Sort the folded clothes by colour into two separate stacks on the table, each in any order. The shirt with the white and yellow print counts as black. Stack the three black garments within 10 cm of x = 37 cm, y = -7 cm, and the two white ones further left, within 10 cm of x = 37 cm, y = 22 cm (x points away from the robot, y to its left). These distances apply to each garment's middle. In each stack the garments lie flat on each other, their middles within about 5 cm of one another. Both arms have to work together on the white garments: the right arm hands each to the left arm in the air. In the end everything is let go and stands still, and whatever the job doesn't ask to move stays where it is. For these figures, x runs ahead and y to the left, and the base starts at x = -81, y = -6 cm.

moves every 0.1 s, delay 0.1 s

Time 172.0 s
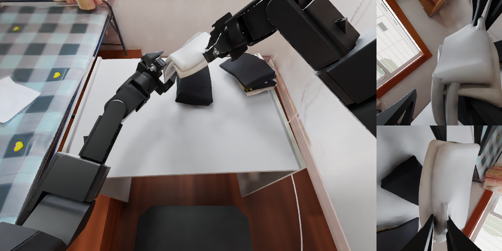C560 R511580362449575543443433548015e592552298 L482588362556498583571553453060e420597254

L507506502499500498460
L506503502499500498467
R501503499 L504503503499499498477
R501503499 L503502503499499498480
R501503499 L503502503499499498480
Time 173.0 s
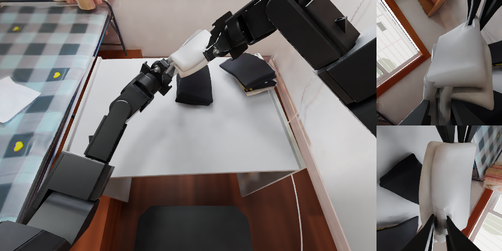C560 R511580363450574544443433548014e592552298 L485589363556498583572551452021e422598254

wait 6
R499500499500500501540
R499500498500500501540
R501500500500501500540
R503502503500502499524 L502499499
R502502503500501500510 L502499499
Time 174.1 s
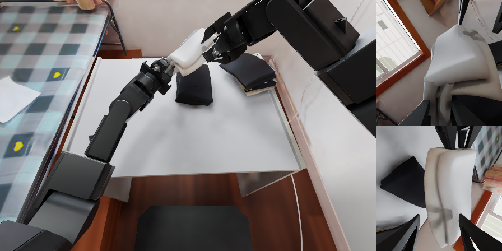C560 R510580361449574543442433547058e592552298 L484590363555498583572551453020e422598254

R501501502 L502500499
R502501501 L502501498
R502501501 L501501499
L501501499
R504497498
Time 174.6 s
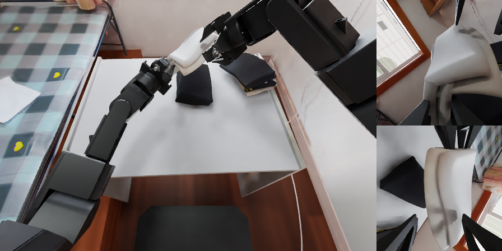C560 R510580361449574543443433547063e592552298 L484589363556498583572551453020e422598255

R507492496
R515484492 L495502500501500503490
R523477490 L489504501501500507490
R533483494502502499490 L477509503502499514490
R536493499502503499490e532484487 L464512505503498520490
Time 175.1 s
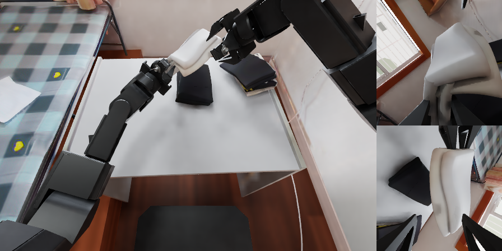C560 R516576358450575542442434549062e597551296 L483590363556500583569555453020e421597255

R537504502502503499494e532482486 L458512506503498521490
R542512506502503496500 L460512505503498521490
R537513506501502497500 L462513505503499521490
R534514506500503497500 L462514504503499521490
R536516506500503497500 L459515505502498522490
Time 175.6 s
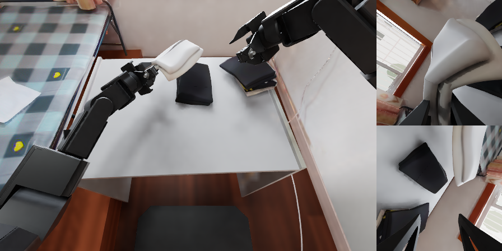C560 R533579359452575546444433549053e610546289 L466596365552514584544580459020e407589256

R538517507500503497500 L459515505502498521490
R541521506499504497500 L459514505502498521490
R541521506499505497500 L458514505503498521490
R540520506499504497500 L457514505503498521490
R539519506499504497500 L457515505502497521490
